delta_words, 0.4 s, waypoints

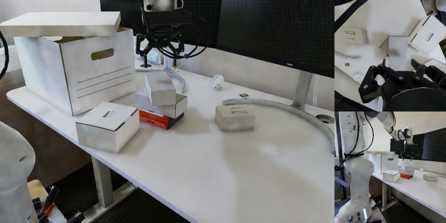R -23 278 821, 0 100 -1, -98 0 -18, 88. Camera 472, 0 48 88, 100 0 0

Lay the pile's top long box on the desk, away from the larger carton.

R left 5 down 72 tipaway 0
